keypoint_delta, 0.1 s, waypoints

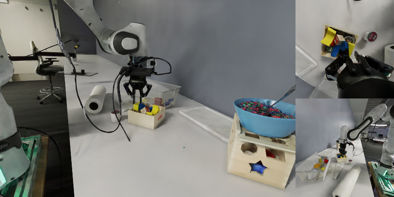R -38 278 770, 0 100 1, -99 0 14, 29. Camera 362, 1 32 95, 100 -4 0

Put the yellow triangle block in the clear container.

R504504501501501497501501497
